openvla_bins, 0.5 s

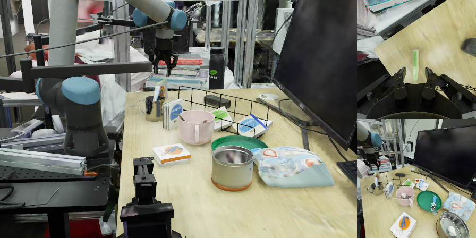R -71 -206 1745, -7 91 40, 91 22 -34, 49. Camera 586, 0 -93 -37

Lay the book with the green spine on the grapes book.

126 134 130 128 126 127 148
